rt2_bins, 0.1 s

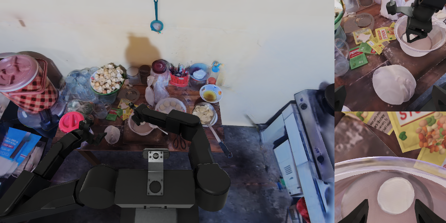R 483 128 63, 13 12 -98, 70 -72 1, 53. L 341 331 228, 66 -49 -57, -59 -80 0, 99. Camera -131 -30 1219, 51 -1 -86, 1 -100 1

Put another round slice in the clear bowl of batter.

0 128 128 128 128 128 128 120 128 128 128 128 128 128 2
